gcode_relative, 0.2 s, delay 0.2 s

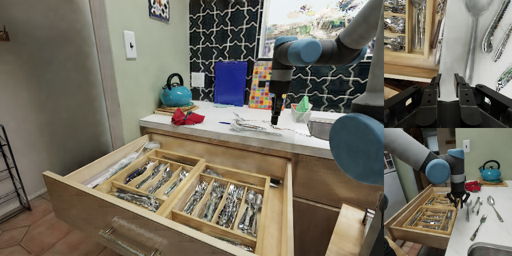R 409 -224 84, 1 0 -100, 45 -89 0, 20. Camera 131 525 301, 67 -67 -33, -71 -71 -1

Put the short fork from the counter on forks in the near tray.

G91 G1 X-12.2 Y-25.2 Z2.5 A0.0 B0.1 C-5.7 S20.7
